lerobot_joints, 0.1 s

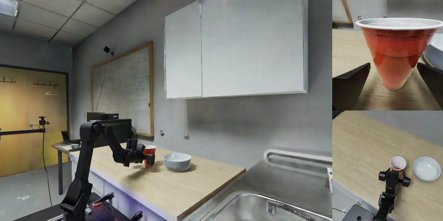R joints 15 104 46 42 0 0, 480 128 55, 93 24 -27, 25 -97 0, 86. Camera -216 -693 378, 73 68 -2, 68 -73 -1
{"j1.pos": 15.0, "j2.pos": 103.8, "j3.pos": 46.5, "j4.pos": 41.9, "j5.pos": 0.2, "j6.pos": 0.1, "grip.pos": 100}

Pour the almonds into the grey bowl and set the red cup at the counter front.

{"j1.pos": 15.1, "j2.pos": 105.3, "j3.pos": 48.2, "j4.pos": 41.5, "j5.pos": 0.4, "j6.pos": -0.2, "grip.pos": 100}
